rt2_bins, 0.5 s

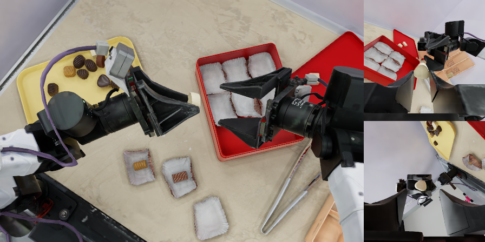R 347 24 214, -2 91 -42, -55 -36 -75, 67. L 311 84 221, 81 -58 7, -48 -57 67, 31. Camera 153 -2 751, 22 14 -96, 53 -85 0

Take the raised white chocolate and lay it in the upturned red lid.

0 128 128 128 128 128 127 56 128 128 128 128 128 128 181
